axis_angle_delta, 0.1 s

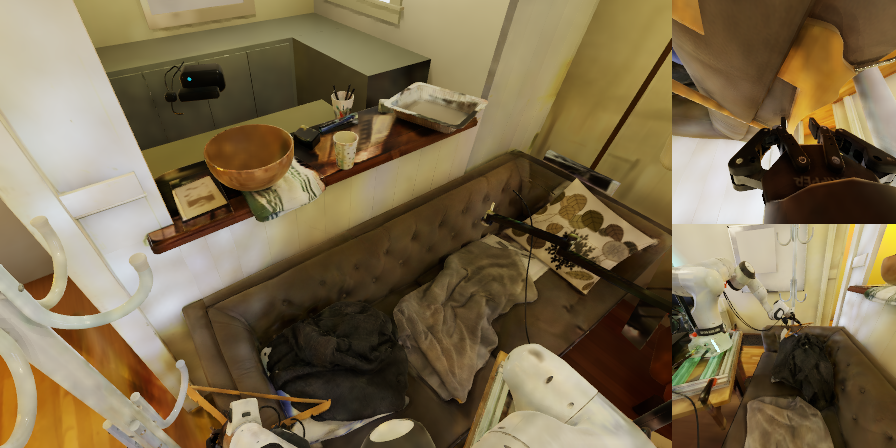R 667 324 -15, 70 -4 -71, -2 100 -7, 46. Camera 222 404 1045, 41 -60 -69, -82 -57 0

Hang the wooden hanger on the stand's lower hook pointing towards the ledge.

position: 0.2 -0.4 -0.5; rotation: 0.61 0.02 -0.79 0.7; gripper: 4.6
